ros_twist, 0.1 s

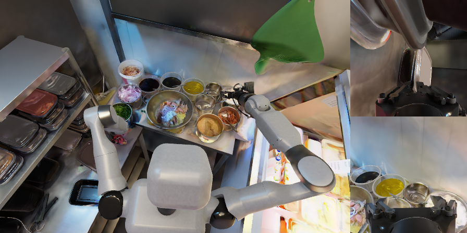R 654 -308 314, 78 25 -58, 29 -96 -1, 88. L 410 599 48, -11 92 -37, -5 37 93, 11. Camera -89 -17 1141, 54 1 -84, 6 -100 2

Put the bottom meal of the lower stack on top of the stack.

right_twist: {linear: {x: 0.000, y: 0.000, z: 0.000}, angular: {x: 0.00, y: 0.00, z: 0.00}}
right_gripper: {position: 0.088}
left_twist: {linear: {x: -0.007, y: 0.001, z: 0.093}, angular: {x: 0.18, y: 0.04, z: 0.01}}
left_gripper: {position: 0.000}
